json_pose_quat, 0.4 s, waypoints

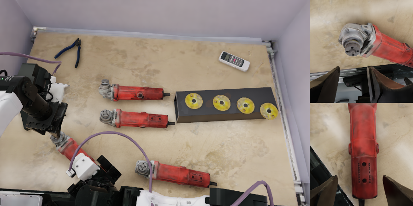R 110 163 85, 51 64 -57, 77 -64 -3, 71. L 241 309 129, 0 -1 -100, -18 -98 1, 47. Camera 42 -24 822, 41 -1 -91, 3 -100 2
{"right": {"position": [0.110, 0.163, 0.085], "rotation": [0.209, -0.805, -0.370, -0.414], "gripper": 0.071}, "left": {"position": [0.241, 0.309, 0.129], "rotation": [0.003, 0.996, -0.090, 0.002], "gripper": 0.047}}

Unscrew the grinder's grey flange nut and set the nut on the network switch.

{"right": {"position": [0.110, 0.153, 0.029], "rotation": [0.185, -0.811, -0.382, -0.402]}, "left": {"position": [0.248, 0.309, 0.110], "rotation": [-0.002, 0.996, -0.090, 0.006], "gripper": 0.046}}
